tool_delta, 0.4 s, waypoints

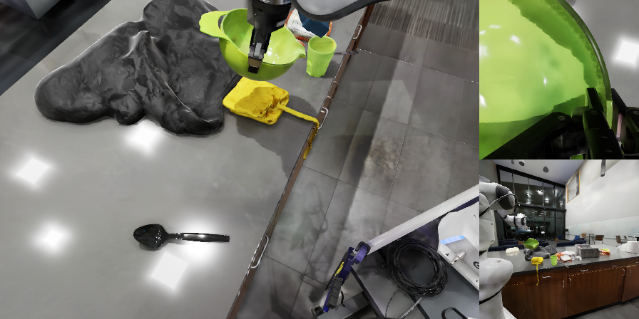R 26 451 500, -14 99 4, -20 1 -98, 6. Camera 746, -1 86 51, 100 1 0

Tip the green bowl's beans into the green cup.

R472561523504517506494
